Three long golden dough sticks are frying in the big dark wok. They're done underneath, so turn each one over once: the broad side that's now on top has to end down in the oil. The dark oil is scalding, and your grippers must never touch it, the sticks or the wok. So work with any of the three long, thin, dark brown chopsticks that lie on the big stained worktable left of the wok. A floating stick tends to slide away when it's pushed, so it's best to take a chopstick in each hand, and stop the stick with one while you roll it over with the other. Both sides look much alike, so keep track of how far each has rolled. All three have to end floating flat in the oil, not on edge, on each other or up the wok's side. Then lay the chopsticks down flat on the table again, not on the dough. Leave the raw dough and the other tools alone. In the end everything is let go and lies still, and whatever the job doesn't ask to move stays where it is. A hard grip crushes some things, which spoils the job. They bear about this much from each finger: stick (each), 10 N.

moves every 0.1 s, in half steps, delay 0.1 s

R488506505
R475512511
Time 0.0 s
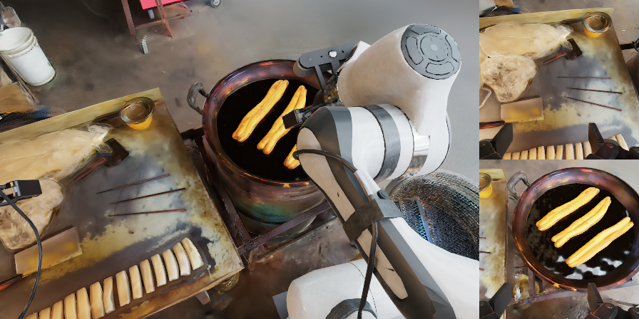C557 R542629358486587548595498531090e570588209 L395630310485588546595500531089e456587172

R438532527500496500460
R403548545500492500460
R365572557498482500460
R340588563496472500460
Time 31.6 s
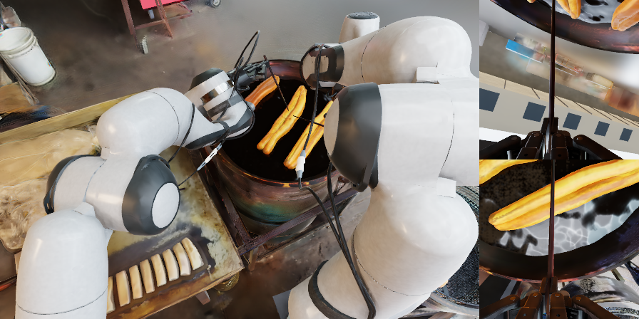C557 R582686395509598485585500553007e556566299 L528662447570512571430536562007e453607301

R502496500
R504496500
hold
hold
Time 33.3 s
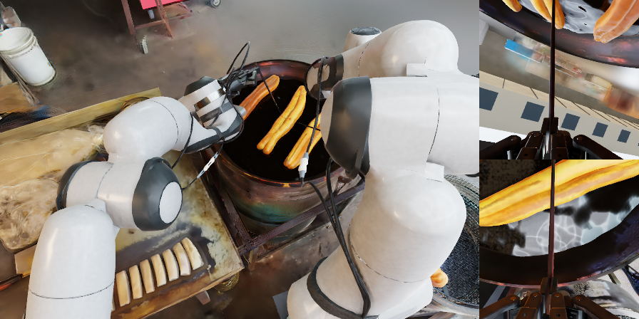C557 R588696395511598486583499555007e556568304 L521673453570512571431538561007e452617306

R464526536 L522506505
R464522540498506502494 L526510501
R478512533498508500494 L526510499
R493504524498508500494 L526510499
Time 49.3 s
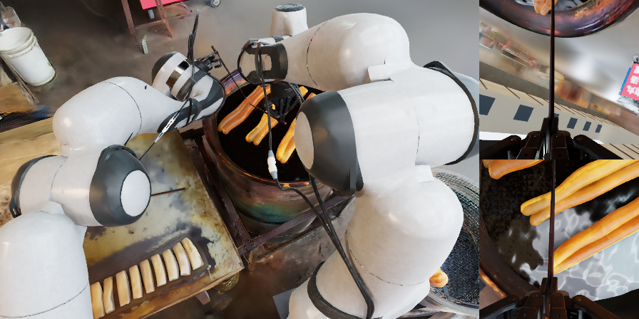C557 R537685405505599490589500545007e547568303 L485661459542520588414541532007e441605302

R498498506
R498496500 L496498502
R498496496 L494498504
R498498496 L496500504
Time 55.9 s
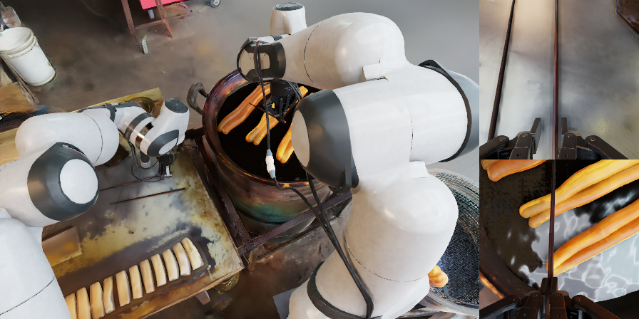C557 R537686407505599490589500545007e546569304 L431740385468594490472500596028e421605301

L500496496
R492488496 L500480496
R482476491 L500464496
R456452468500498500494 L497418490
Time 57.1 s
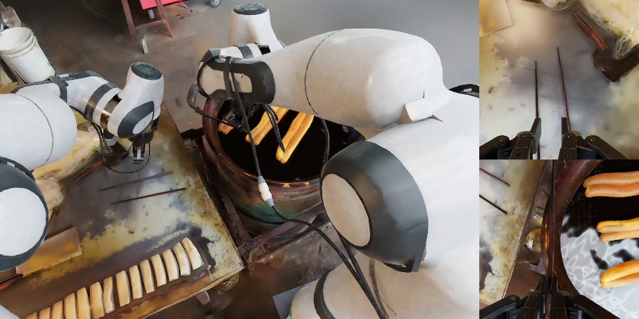C557 R501672383493600497567507574007e550562283 L420695375467594496490500599028e424575273

R378544351518428531494 L408366359502574500500
R422534392513450521494 L428402392504556502500
R425548402513452519494 L424404390506550504500
R415560405513450523494 L420402387506550502500
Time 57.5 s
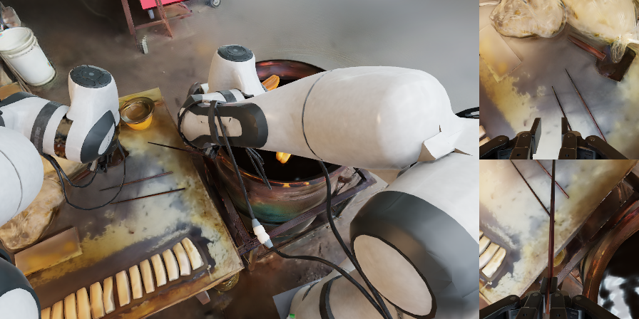C557 R483679364479598500537508593007e553560274 L407677356469595505522502597028e438562245

R399586404515446525494 L407396377506548500500
R391612404513446523494 L395388368508542502500
R398642422511454517494 L420406393508530502500
R403662441509460511494 L450430419508520502500
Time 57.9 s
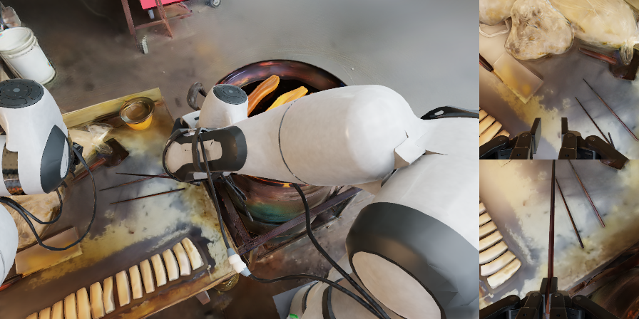C557 R465693349463593499506504600007e546562278 L389662335470595512542502591028e451562224

R416672469508472504494 L486460459504514500500
R422676490506480500494 L505480488502510498500
R429658512502488500494 L512488505502510498500
R437644525500494500494 L509492513502510496500
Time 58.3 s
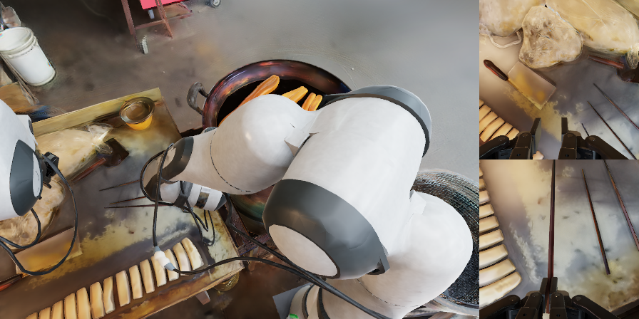C557 R457714343462592498494500600007e530567288 L386658328469594514544501590028e456564215

R448616531 L507490512502508496500
R458594534 L505488512502508496500
R466562528 L503488510502506498500
R471538522 L501488510
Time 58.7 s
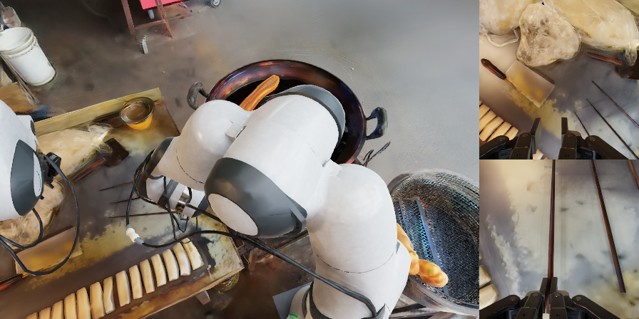C557 R452733346463593496492501600007e516578300 L387658328471594514546501589028e456564214

R475524515 L500488508
R480516507 L500492506
R484512503 L500496502
R486510503
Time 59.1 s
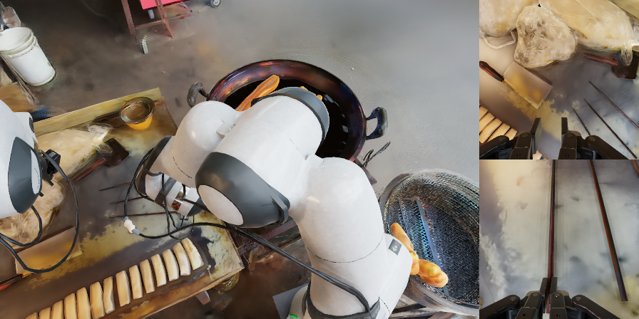C557 R450738347463593496493501600007e512583304 L387657330471594516547500588028e456564214

R486506503
R486504503
R486502503
R486500503
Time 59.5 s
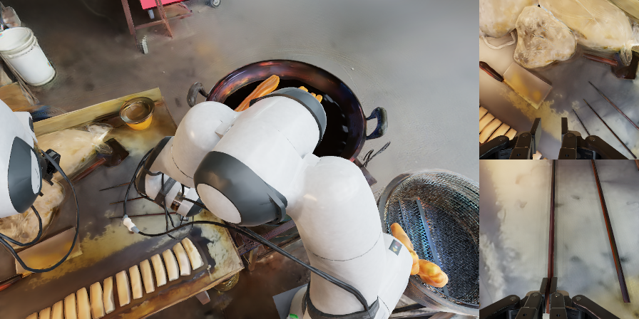C557 R450739347463593496493501600007e512583305 L387657330471594516547500588028e456564214

R488500503
R488500503
R490500503
R494500502
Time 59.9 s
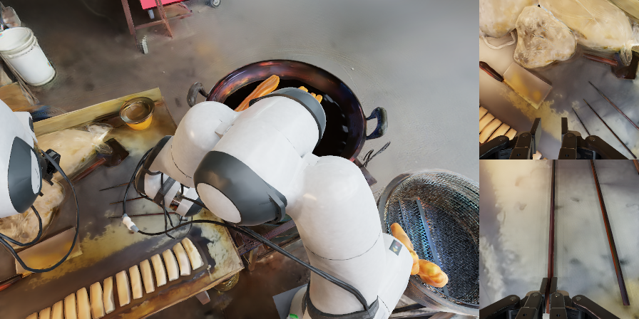C557 R449739348462592497493501600007e512584305 L387657330471594516547500588028e456564214

hold
hold
hold
R500500500500500500522
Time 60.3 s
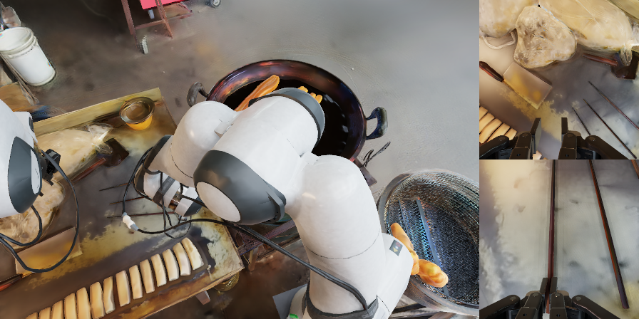C557 R449739348461592497493501600007e512584306 L387657330471594516547500588028e456564214

R500500500500500500522
R500500500500500500522
R500500500500500500512
hold
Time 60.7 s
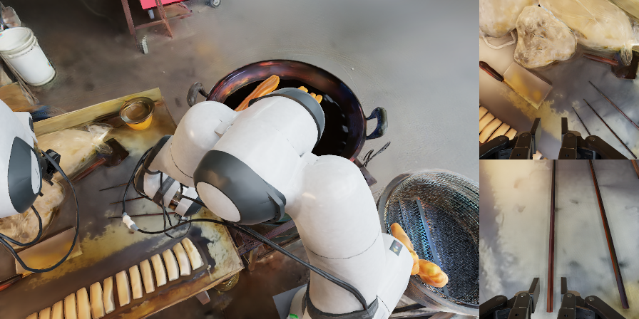C557 R449739348461592497493501600029e512584306 L387657330471594516547500588028e456564214

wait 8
R500488500
R500476500
R500440500
R502406498
R504364494
R513334483
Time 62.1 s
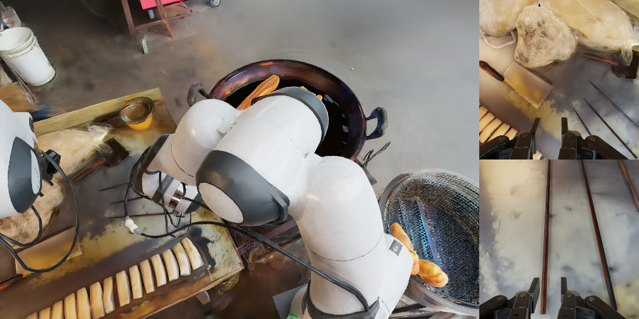C557 R447734351461592498493499600029e514582304 L387657329471594516547500588028e456564214

R522350469
R528378461
R532426458494498498500
R534464462494498496500
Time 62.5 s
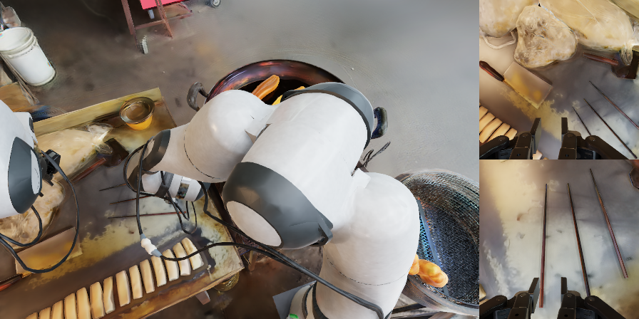C557 R445714352459591500493497600029e522572295 L387657329471594516547500588028e456564214

R530488468494500494500
R526496471494500494500
R522494473494500496500
R521492475494500496500
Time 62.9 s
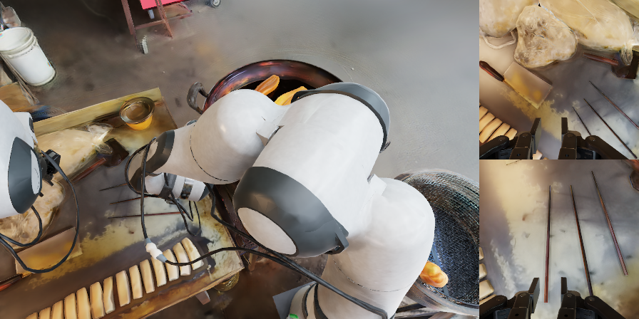C557 R446713351460592499493498600029e525570292 L387657329471594516547500588028e456564214

R517490479
R513486485
R507486490
R502492496
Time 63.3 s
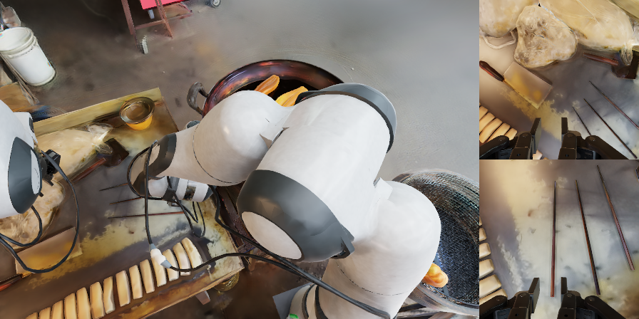C557 R448712348462592497493500600029e526569291 L387657329471594516547500588028e456564214

R500498498
hold
R498506504
R498504504
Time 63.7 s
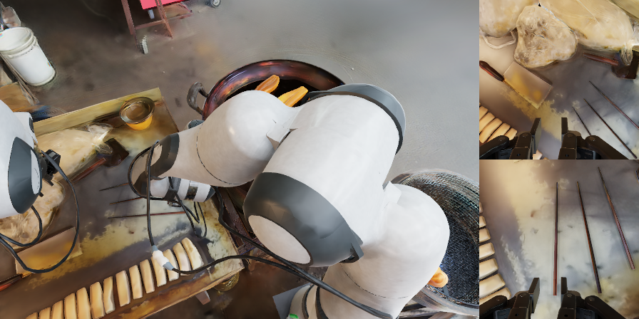C557 R449711347461592497493500600029e527568290 L387657329471594516547500588028e456564214

R498504504
R498504504
R498504504
R498504504
R498504504
R498504504
R498504504
R498504504
R498504504
R498504504
R498504504
R498504504
R496502504
R496500504
R496500504
hold
